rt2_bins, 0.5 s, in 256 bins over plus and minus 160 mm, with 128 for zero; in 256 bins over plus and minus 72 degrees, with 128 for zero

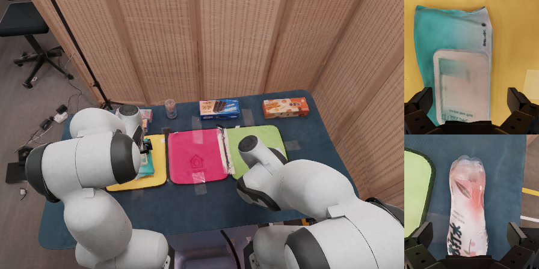R 268 -270 111, -9 -44 -89, -95 -24 21, 85. L 441 331 62, -5 14 -99, -23 96 15, 85. Camera -92 11 1101, 52 1 -85, -1 -100 -2

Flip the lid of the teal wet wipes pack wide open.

0 128 128 128 128 128 128 0 132 111 144 105 122 128 1
